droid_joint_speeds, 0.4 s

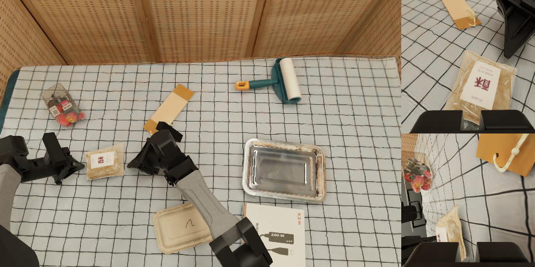R joints 35 153 123 -9 -27 65, 465 214 24, 30 77 -56, -14 -54 -83, 0. L joints 27 136 106 -55 49 81, 462 371 18, 40 -65 -65, -84 -54 2, 0. Camera 244 -14 871, 37 1 -93, 2 -100 -1

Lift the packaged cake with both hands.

[0.00, 0.04, -0.01, 0.05, 0.00, 0.00, 1.00, 0.00, 0.00, -0.01, 0.01, 0.00, 0.00, 1.00]
